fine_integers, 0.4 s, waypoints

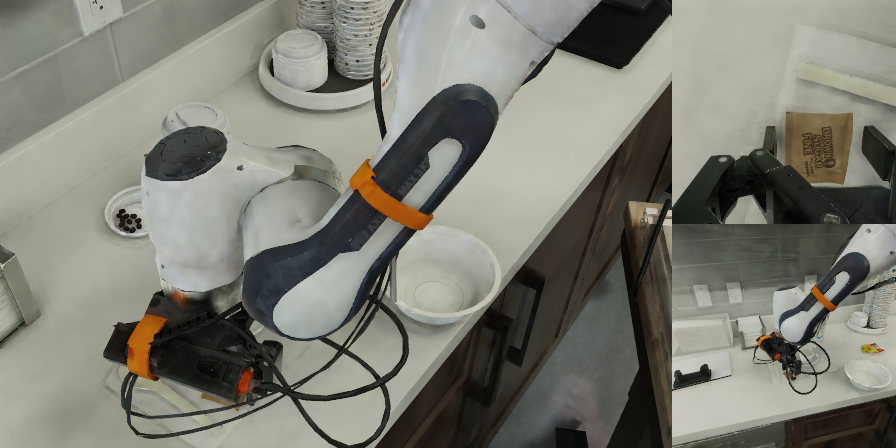R 612 199 13, 0 0 -100, 98 -18 0, 63. Camera 407 663 754, 12 -70 -70, -99 -16 0
61159,19932,1306,24098,20139,-18,6339

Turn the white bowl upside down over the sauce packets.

61036,19893,2520,24081,20077,-77,6352
